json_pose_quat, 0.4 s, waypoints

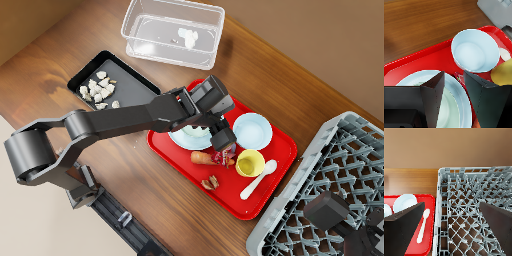R 351 -240 294, 76 3 -64, 3 -100 -1, 86. L 403 87 94, 54 -32 -78, -40 -91 9, 29. Camera 154 0 762, 24 19 -95, 65 -76 1
{"right": {"position": [0.351, -0.240, 0.294], "rotation": [0.011, -0.907, -0.009, -0.421], "gripper": 0.086}, "left": {"position": [0.403, 0.087, 0.094], "rotation": [0.110, 0.925, -0.181, 0.315], "gripper": 0.029}}

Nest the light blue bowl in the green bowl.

{"right": {"position": [0.351, -0.241, 0.294]}, "left": {"position": [0.460, 0.069, 0.098], "rotation": [0.151, 0.954, -0.111, 0.235], "gripper": 0.030}}
